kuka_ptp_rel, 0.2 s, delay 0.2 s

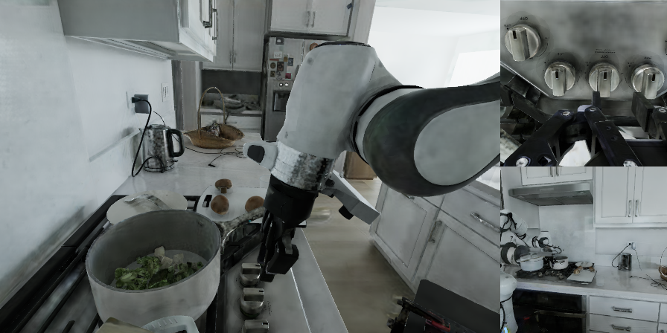R joints 25 -13 12 -136 4 134 -12, 409 314 109, 15 12 -98, -71 70 -3, 34. Camera 225 584 408, 61 -71 -35, -75 -66 5

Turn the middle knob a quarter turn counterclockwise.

PTP_REL {A1 0.04, A2 1.51, A3 -0.09, A4 -0.44, A5 -0.33, A6 1.89, A7 0.09}
GRIP(33.9)
